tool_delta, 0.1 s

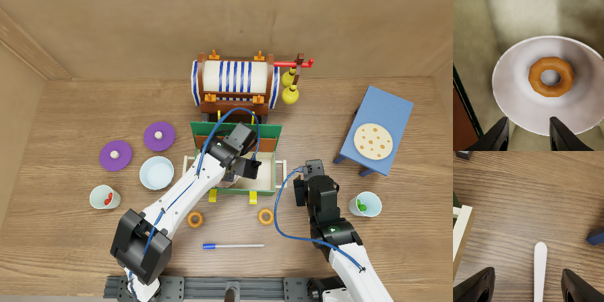R 227 744 171, 12 70 70, 97 -24 7, 48. L -31 761 219, -5 97 22, -20 20 -96, 29. Camera 869, -3 94 33, 100 3 0

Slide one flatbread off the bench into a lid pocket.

R519542500492500471510 L499506505498500498499
